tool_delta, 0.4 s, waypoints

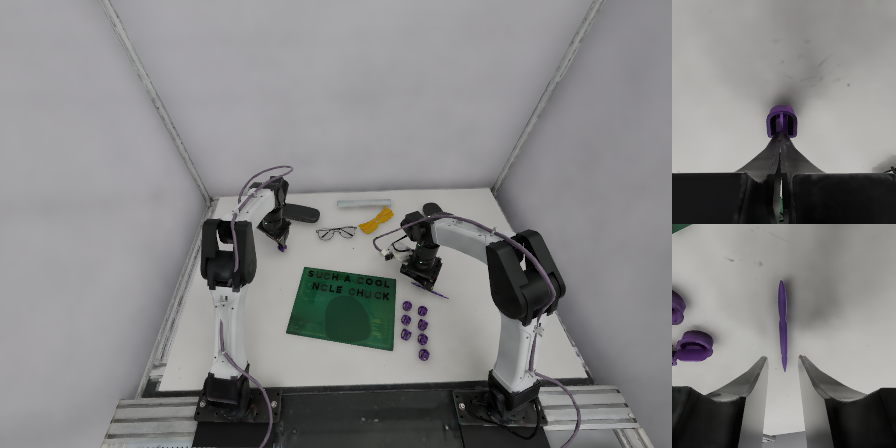R 258 788 425, 2 100 -2, 49 0 87, 26. L -207 784 582, -22 96 14, 51 -1 86, 1. Camera 825, -2 76 65, 100 3 0

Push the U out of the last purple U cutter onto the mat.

R499500499499502499499 L496485484512504455499
